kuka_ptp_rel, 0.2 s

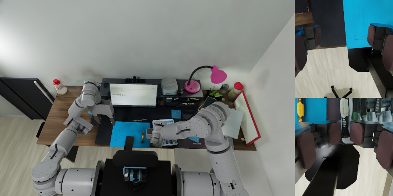R joints 44 113 124 103 139 -24 -108, 368 -102 68, 17 1 -98, 3 -100 -1, 19. L joints -150 -89 129 -110 -66 142 -77, 439 270 207, 0 0 -100, -13 -99 0, 97. Camera -104 -39 1334, 57 1 -82, 3 -100 1

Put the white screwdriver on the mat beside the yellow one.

R: PTP_REL {A1 -1.33, A2 0.78, A3 0.88, A4 -1.46, A5 -1.82, A6 -1.01, A7 3.18}
R: GRIP(18.1)
L: GRIP(96.3)
